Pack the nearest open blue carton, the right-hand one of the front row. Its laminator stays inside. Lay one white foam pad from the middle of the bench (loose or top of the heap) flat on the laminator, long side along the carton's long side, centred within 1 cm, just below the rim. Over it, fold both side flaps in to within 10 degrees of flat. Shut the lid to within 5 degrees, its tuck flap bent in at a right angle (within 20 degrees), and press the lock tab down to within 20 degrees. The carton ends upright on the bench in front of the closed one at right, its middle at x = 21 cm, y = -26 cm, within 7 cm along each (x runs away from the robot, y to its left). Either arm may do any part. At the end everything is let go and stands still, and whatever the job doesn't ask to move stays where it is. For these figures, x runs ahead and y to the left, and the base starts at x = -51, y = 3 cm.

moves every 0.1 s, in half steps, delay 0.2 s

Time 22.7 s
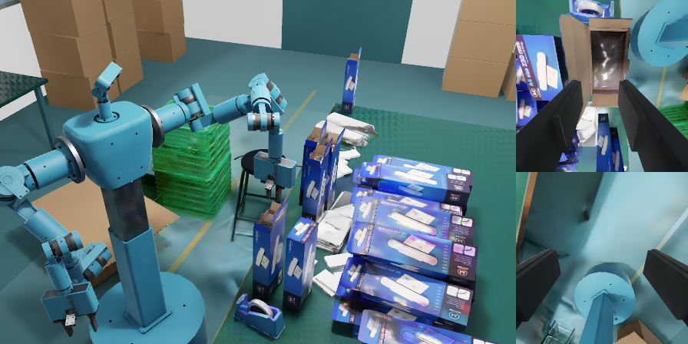C534 R363809473517597485402515490072e348799522 L515749568499600500412499548030e504675640 E541539

L533504485506500514495
L525516485504500510492
L514526490502498504493
L506532496502498502491
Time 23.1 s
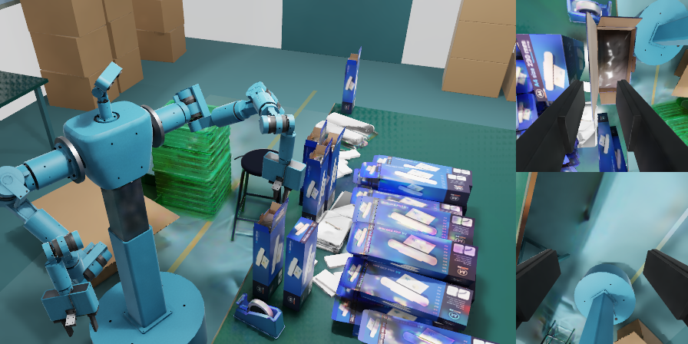C534 R363809473517597485402515490072e348799522 L521749565492600503413491548025e502680632 E541539

L502538500500500500493
L500530502500500500494
L500518502
L500510500500500500487
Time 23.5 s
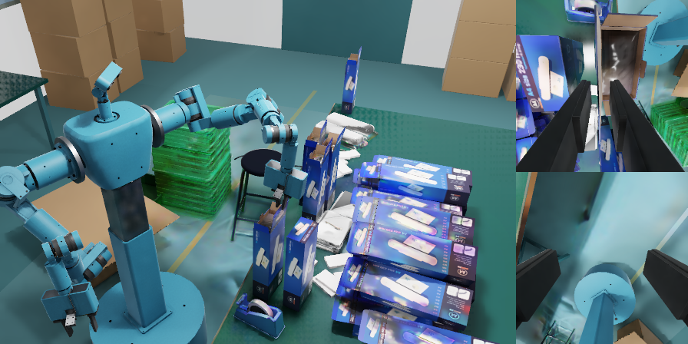C534 R363809473517597485402515490072e348799522 L521755564491599505413490548014e502684629 E541539

L500502500500500500488
hold
hold
hold
